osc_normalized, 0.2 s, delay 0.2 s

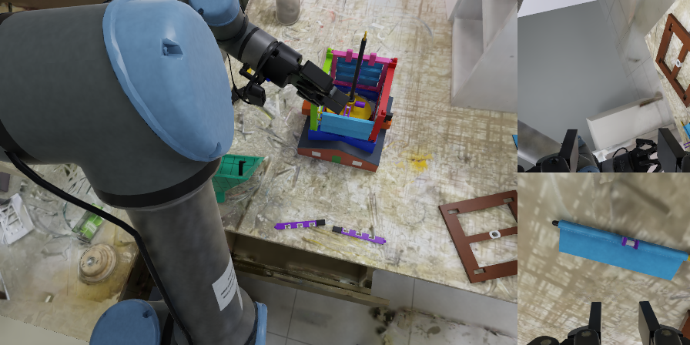R 614 -501 90, -6 50 -86, -89 -43 -19, 26. L 485 11 316, -36 -90 -25, 32 13 -94, 55. Camera 91 7 885, 36 21 -91, 23 -96 -13

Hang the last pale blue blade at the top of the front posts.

[0.012, -0.041, -0.014, 0.011, 0.053, -0.038, 0.41, -0.010, 0.003, 0.007, -0.035, 0.013, -0.018, -0.26]
